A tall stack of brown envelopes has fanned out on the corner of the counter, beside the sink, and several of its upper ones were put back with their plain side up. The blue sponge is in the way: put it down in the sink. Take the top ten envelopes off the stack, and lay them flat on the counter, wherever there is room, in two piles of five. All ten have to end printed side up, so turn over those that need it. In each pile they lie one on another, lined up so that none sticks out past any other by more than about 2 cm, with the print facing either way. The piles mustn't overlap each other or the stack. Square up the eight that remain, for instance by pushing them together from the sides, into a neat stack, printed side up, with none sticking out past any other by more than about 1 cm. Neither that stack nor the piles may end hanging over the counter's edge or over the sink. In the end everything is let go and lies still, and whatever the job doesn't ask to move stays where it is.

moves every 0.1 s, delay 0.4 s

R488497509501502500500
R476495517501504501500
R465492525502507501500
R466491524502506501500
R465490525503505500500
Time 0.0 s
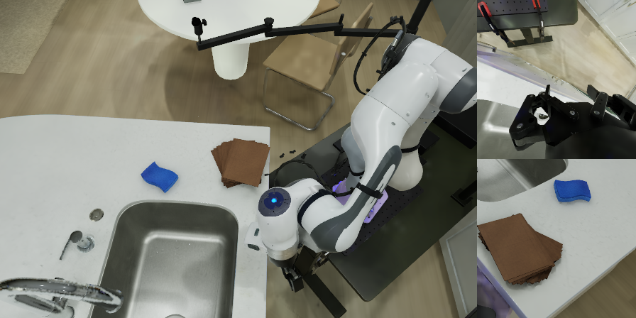C557 R535743311518597481542475413088e607629393

R464490525504505500500
R462490528505506499500
R468491524504505499500
R467491525504505499500
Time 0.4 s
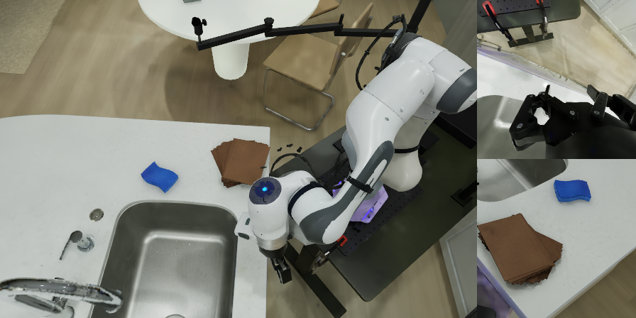C557 R527742316515597480536476410088e607629393

R466490526504505499500
R462489528505506499500
R468491524505505498500
R467491525505506498500
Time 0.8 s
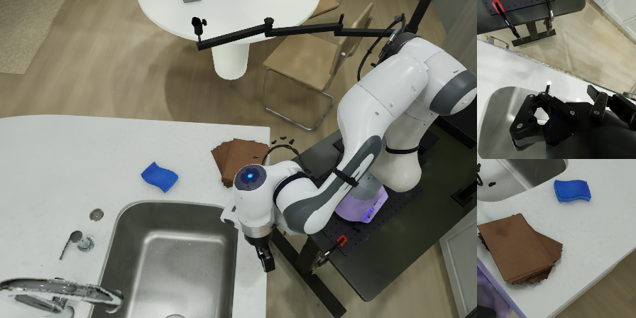C557 R517740323512597481531478408088e605629392

R465491526505506498500
R462490529505507498500
R468491525504506498500
R467492525504506498500
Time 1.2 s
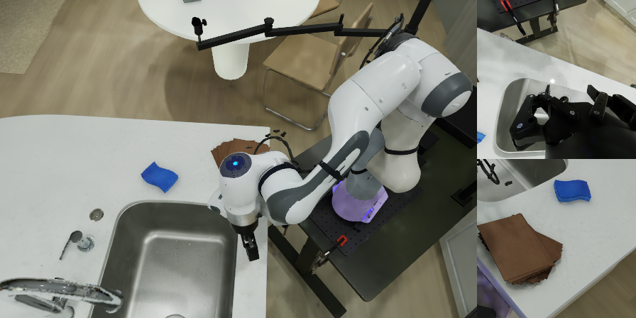C557 R508738330510598482526480406088e602629391

R465492526505507499500
R461492529505507499500
R468493525505506498500
R467494526505506498500
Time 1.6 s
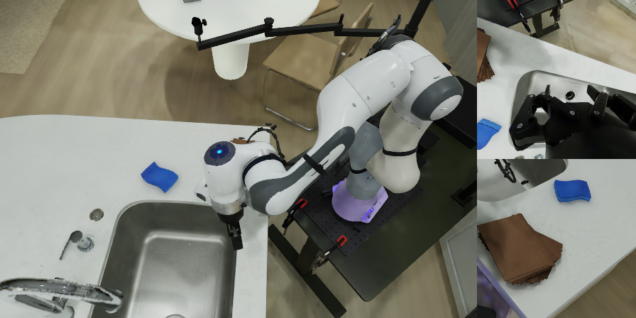C557 R498735337509598483520482404088e597630390

R465495527505507498500
R461494529505508498500
R467495525505506498500
R465496526505506498500
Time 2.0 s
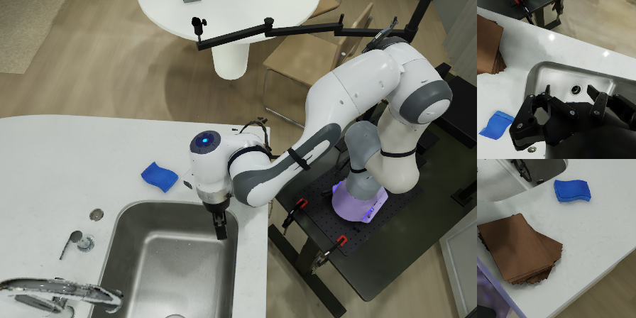C557 R488734344507599484514484402088e593631389

R464497527505507498500
R460497530505508498500
R467498526505507498500
R466499526505507498500
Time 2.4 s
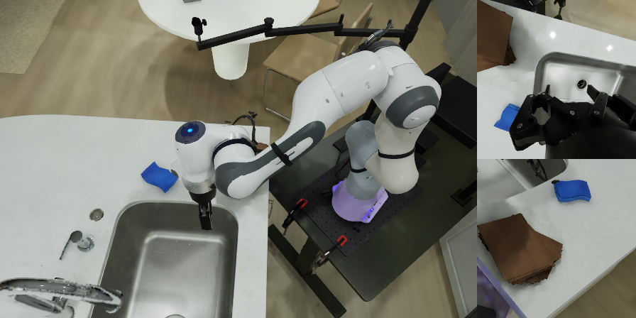C557 R478733351505599486508486401088e587632387

R464500526505507498500
R460500529505508498500
R467500525504506498500
R465501525504507498500
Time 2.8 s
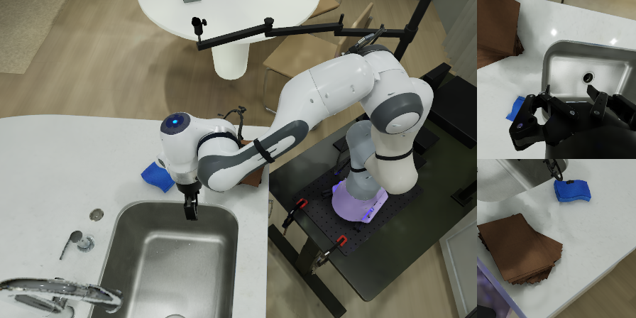C557 R467733359504599488501488401088e580635385

R464502525504507498500
R460502527504508498500
R467501522503507498500
R465502523503507498500
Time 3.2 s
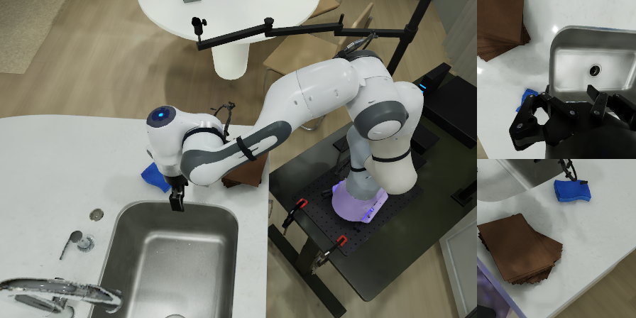C557 R459733366502600490496491401088e573637384

R463502523502508498500
R459502525502509498500
R466502520501507498500
R464503520501507498500
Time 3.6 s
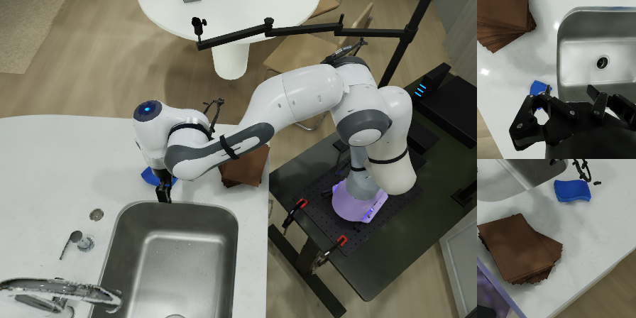C557 R449734374501600494490494401088e566642383

R462504520501508498500
R460503522502509499500
R465503519501507499500
R468503517501507498500
